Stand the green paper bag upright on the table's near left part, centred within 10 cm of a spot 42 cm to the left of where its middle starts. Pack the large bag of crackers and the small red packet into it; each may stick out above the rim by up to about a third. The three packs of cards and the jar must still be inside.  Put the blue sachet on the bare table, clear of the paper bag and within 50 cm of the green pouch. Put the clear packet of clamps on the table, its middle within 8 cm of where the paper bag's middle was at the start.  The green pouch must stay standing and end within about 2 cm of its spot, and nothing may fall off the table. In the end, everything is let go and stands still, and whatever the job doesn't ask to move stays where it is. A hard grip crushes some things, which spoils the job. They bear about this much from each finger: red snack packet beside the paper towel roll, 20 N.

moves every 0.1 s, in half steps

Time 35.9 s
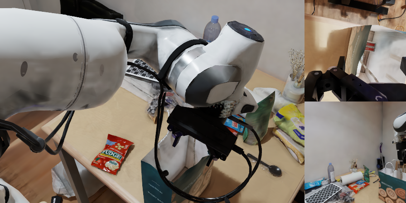C547 R525662357480598493415487551087e444560298

R494502530492504498469
R487504557484508498469
R482506584476510496473
R487504571478508496484
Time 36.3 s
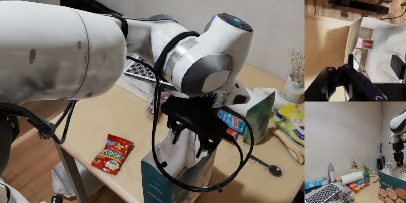C547 R523663364482598489416490554059e445560301

R489504572476510498494
R492502570474512497500
R492500578470514496500
R496500561474512497500
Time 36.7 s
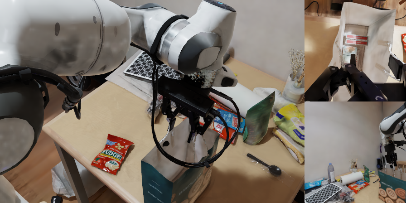C547 R519664376482596480419497558056e450561310

R495504567474512495500
R496508569473514493500
R493510579472514490500
R496508563477510492500
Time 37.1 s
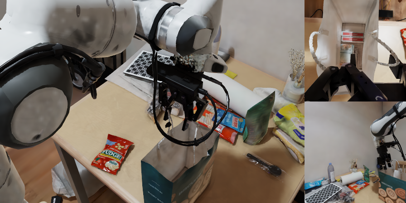C547 R517666386484595472422505562056e454563319

R495514567483510487500
R496516569486510482500
R492520577487512478500
R494514562491508481500
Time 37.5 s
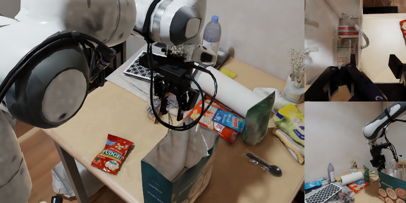C547 R515669397489594467425514565056e456566327

R489524565491508479500
R486532567494508476500
R482540574493510471500
R487534559495508478500
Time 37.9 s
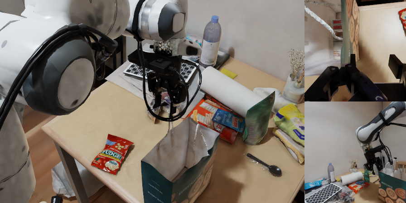C547 R511674406497593464429524566056e456568333

R476538552495508478500
R469542548498510477500
R459548547499512473500
R466538536500510477500
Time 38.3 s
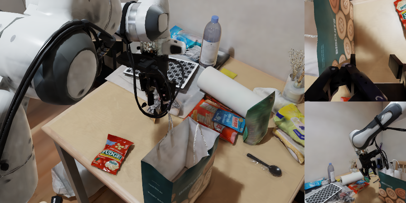C547 R505680413505593463434531569056e455570338

R455544527502510478500
R451548522502510478500
R442554518502512476500
R453542512503508480500
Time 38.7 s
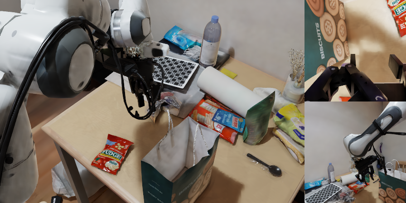C547 R496687418512592463441537572056e453571341

R450544509503508480500
R446546508504508478500
R438552508504510478500
R449542505503508482500
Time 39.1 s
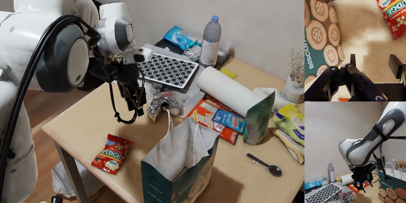C547 R487693420519591463447541574056e450572343

R447544506503508482500
R446546508503508480500
R439552511504510478500
R452542508503508482500
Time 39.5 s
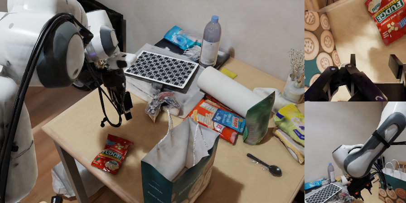C547 R478700421525589463453545576056e447574347

R448546509503508482500
R447548511505508481500
R443550514506508479500
R451542512505508483500
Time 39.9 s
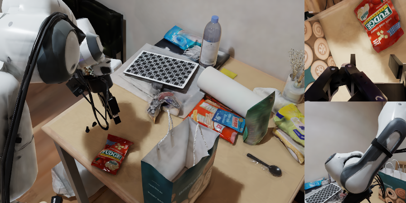C547 R469707422531588463460547578056e444577351

R456538511502506484500
R466532512504506486500
R471528515504506486500
R476524514503506488500
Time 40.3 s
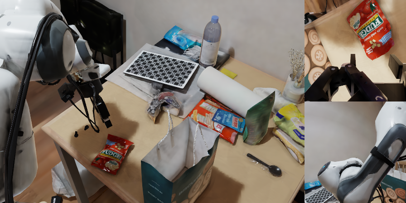C547 R462712423535586463465549580056e441579354

R479520515503504488500
R484518512503504490500
R487514511503504490500
R489512510502504492500
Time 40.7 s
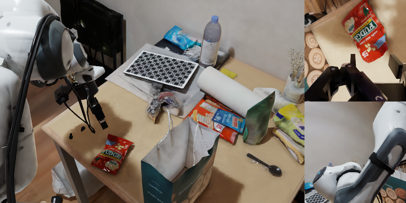C547 R459714424537585463468549581056e440581356

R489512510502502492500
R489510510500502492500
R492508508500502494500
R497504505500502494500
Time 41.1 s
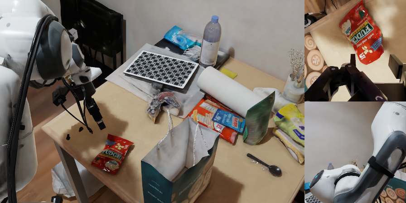C547 R457716425538585463469549581056e439582357

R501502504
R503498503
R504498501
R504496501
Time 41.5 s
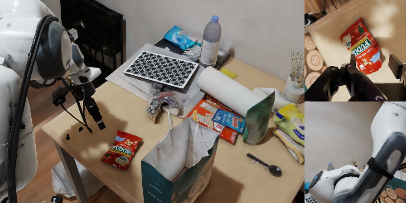C547 R457716425538585463469549582056e439583358

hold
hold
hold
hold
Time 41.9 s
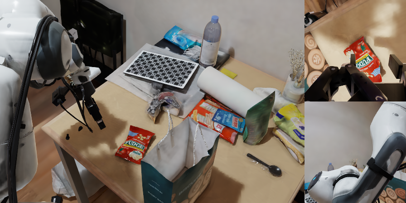C547 R457716425540584463471550581056e438583358

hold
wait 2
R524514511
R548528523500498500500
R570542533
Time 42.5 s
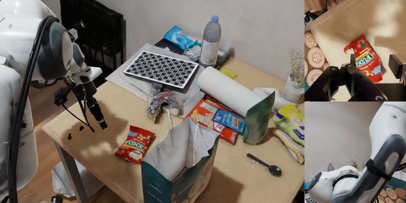C547 R460717426541583462472551581056e439584359

R560540530
R563546535501496504500
R566550540502492507500
R569552543502492507500
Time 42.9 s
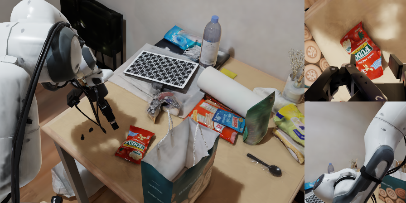C547 R469722429542582461473552581056e441589364

R559544536502492507500
R548546523502494507500
R534546513502494507500
R528544505503494505500
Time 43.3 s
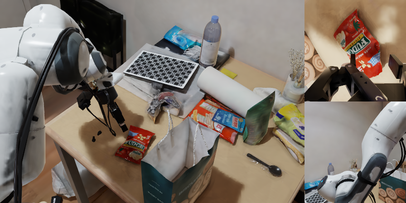C547 R476728431542582461472552581056e444594367

R524540502503494505500
R522534504505494505500
R518528503505494505500
R516524502504494507500
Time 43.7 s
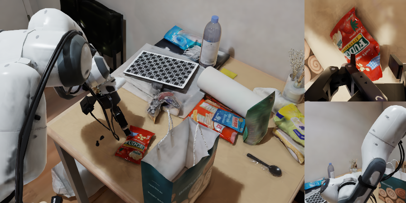C547 R478733431542582462471552580056e445596369

R515522500504496507500
R515524498502496507500
R515524498503496505500
R513520499503494505500
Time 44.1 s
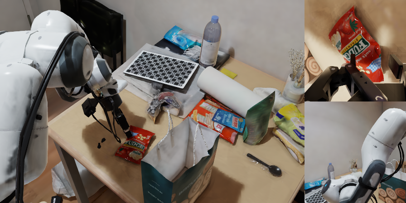C547 R480735430542582461472552580056e445597369

R510514503505494505500
R507510504505494505500
R508506502505496505500
R508506502505496505500
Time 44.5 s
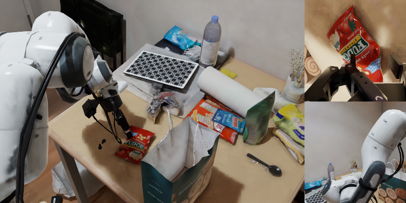C547 R480736430542582462471552580056e445598370

R506506502505496505500
R504504499503496505500
R503502495
R501498496
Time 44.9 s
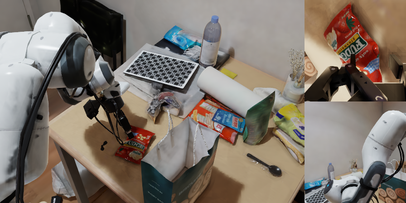C547 R481737431541584464469550581056e446598370

R499496496
R499492498
R499492498
R498492499
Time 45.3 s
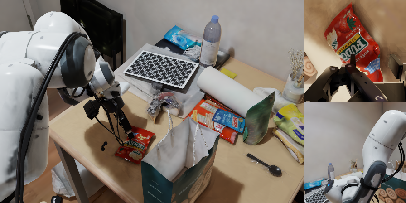C547 R481737430541584464468550581056e446597369

R498496499
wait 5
R503500503
R509502506
R514502510
R517502513
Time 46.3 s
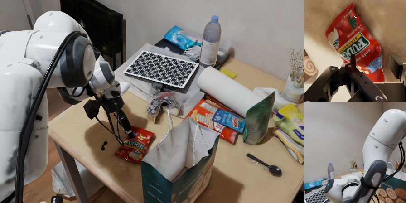C547 R481736430541584464468550581056e446597369

R515502512
R513502512
R510504511
R508504510
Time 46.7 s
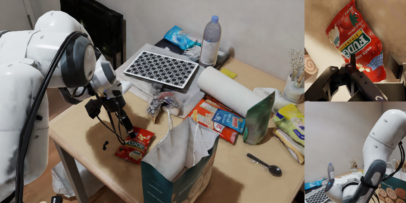C547 R482736430541584464468550581056e446597369

R506504510
R506506510
R504506507
R503508503
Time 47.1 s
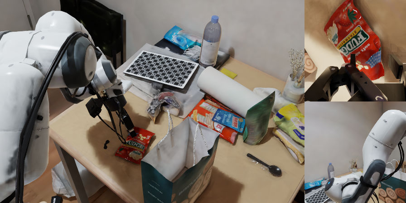C547 R483736432541584465468549581056e447597369

R500506500
hold
hold
R498496499
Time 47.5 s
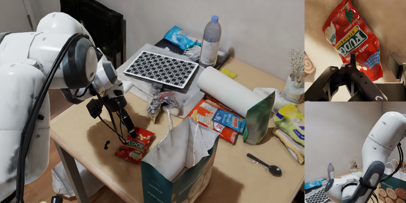C547 R483737432541584464468550581056e447598370

R499496498
R499496498
R497496497
R497498497
R497498497
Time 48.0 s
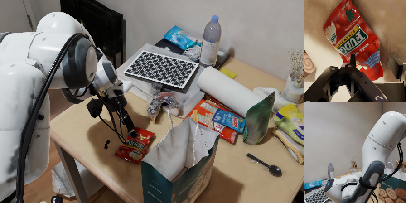C547 R483737432541584464468550581056e447598370

R497498497
R496498499499502502460
R496498499499502502460
R498498499500500500460
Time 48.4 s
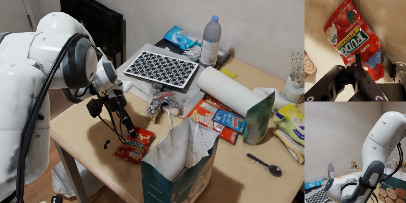C547 R483737432540584463469550581037e447598370

R500498500500500500460
R498498499500500500468
R498500499500500500469
R498500499500500500469
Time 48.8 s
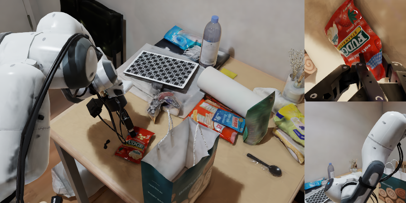C547 R483737432540584463469550581030e447598370

R498500499500500500469
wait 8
R502472509500506500490
R503444519500510500490
R506446539500524500490
R508456554500534500490
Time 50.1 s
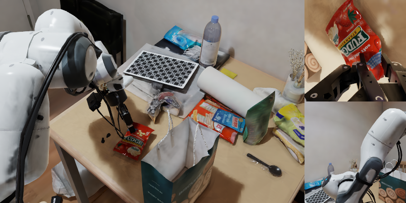C547 R482731434537584460474550583029e447598370

R510478548500528500490
R515506545501528498490
R518528540501526498490
R519536536501526496490
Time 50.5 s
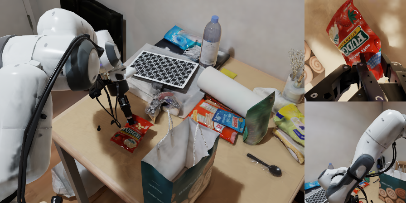C547 R482728439531584456484550585029e448602372

R519538530501520496490
R519536524501514496490
R516532517501508496490
R515530512501506496490
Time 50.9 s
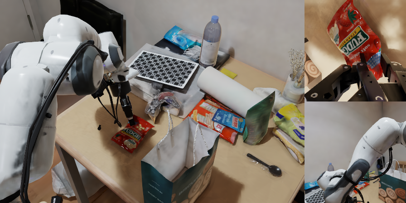C547 R483732442529584455487550586028e448607375

R514528508501506496490
R514526508501506496490
R514520508501506496490
R514514508501506496490
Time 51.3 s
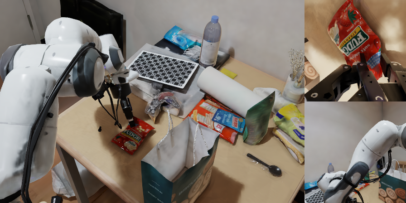C547 R483735442529584454487551585028e449609375

R513510507503506495490
R513508506503506495490
R513508506503506497490
R513508506501506496490
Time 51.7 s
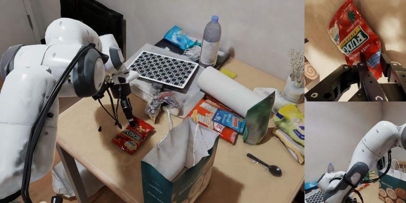C547 R483735442529584454488550586028e449610376

R511508505501504496490
R509508505
R505508503
R503508503
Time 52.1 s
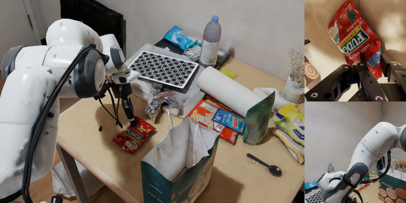C547 R484735443530584454491551586028e449611376

R503508503
R502506501
R500504500
hold
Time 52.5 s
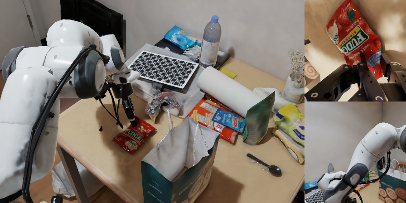C547 R484735443530584454491551586027e449611376

hold
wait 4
R500504500502500501530
R500502500502500501530
R500502500502500501529
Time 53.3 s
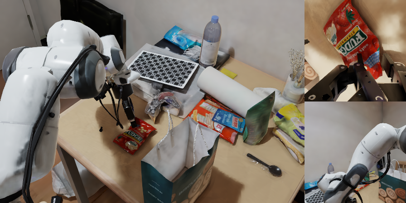C547 R484737443530584454490550586041e449612376

R501498498500500500520
R501490498500500500511
R500486500
R500486500
R500486500
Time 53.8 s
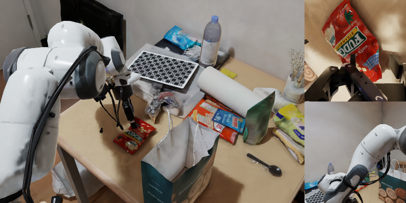C547 R484737443530584454490550586057e449612376

R500488500
R501490498
R499494496
R498498493
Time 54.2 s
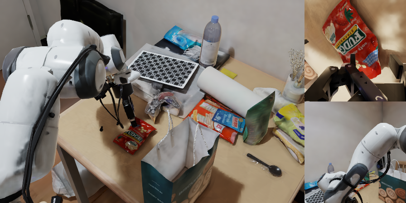C547 R485736444530584455491549587057e449611376

R488456507498500501495
R477414523498500501495
R490382497498492514500
R505368466501484529500
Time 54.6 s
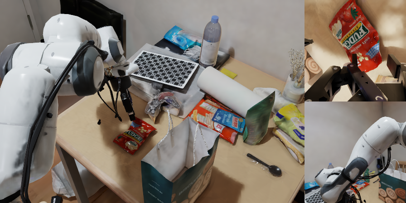C547 R483726446529585456488549586052e449606373

R524372426499478541500
R535380391499478549500
R539384378501476552500
R535390377505476553500
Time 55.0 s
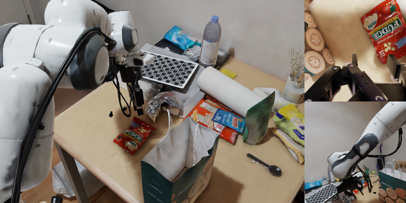C547 R491707433515589457469546583052e455588361

R527392381506474553500
R524394386509474552500
R523394388507472552500
R525390389507472552500
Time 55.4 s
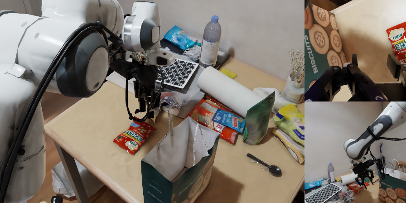C547 R498691416498591459449534579052e458575345

R524394395506472553500
R526398403506474555500
R529408408507476552500
R536416412508476548500
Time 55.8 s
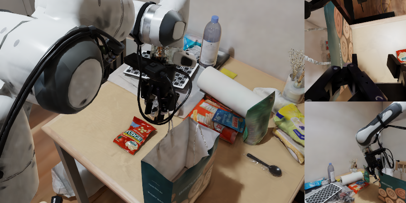C547 R504676399481589459433520572052e459569333

R534440428509480537500
R528462448511486528500
R519478466509490521500
R512486478508492517500
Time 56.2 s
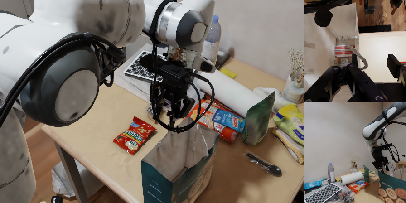C547 R509670389474588459427510567052e459567328

R510488486509494515500
R509488490507494514500
R508488492507496512500
R508488494507496512500
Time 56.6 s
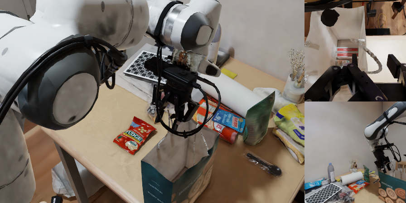C547 R511669386472587459425506565052e460566327

R508488494508498510500
R508488494508498510500
R507488498508498510500
R503488503506498510500
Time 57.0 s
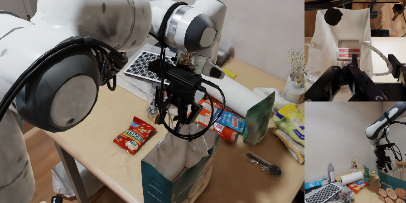C547 R512669383471587460424504564052e460566327

R500490506506500508500
R499492510506500508500
R499492510507500506500
R499492510507500506500
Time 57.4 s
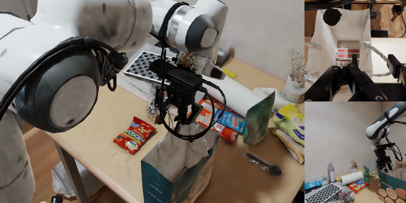C547 R512669383470587460423502564052e460566326

R502492509505500505500
R502492507
R502494507
R502498507
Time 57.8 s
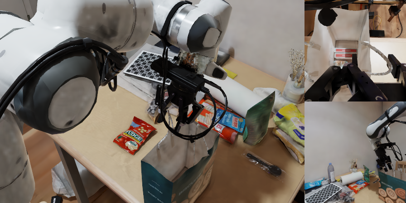C547 R512668384468587462424500564052e460566326

R500500506
R501502504
R499504502
R501504502
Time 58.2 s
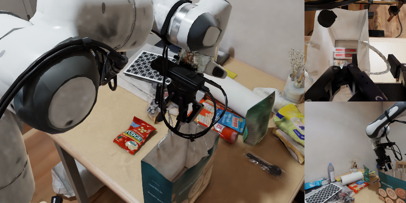C547 R512667384468587462423499564052e460566326

R501504502
R502504501
hold
hold
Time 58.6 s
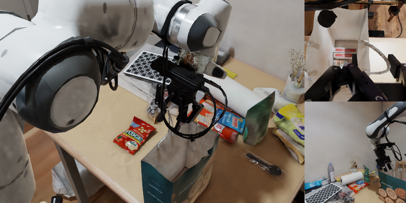C547 R512668384468587462423499564052e461567327

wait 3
R500530500
R500554500
R500564500
R502572501
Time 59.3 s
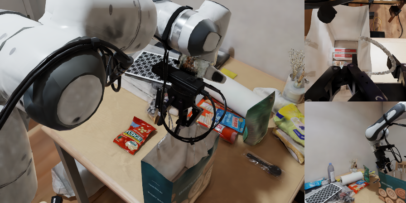C547 R512673384467586461423500564052e462568329

R502568501
R502560501
R500542500
R500536500505500495500
